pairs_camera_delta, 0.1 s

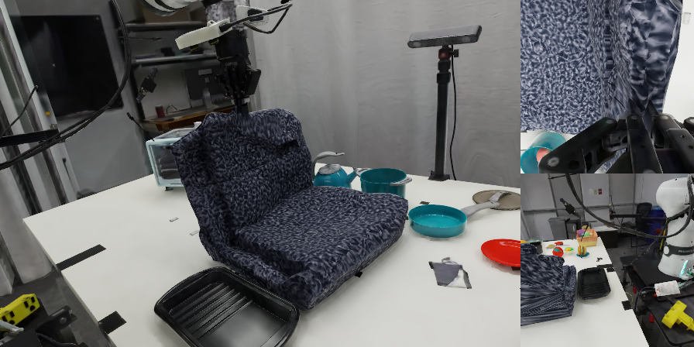R -42 -145 756, 15 95 29, -72 -10 68, 10. Camera 394, -15 -94 -31

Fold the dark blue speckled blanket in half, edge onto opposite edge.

position x=+22 y=+1 z=-29 rotation rx=+3.4 ry=-2.9 rz=+2.0 grip=-10
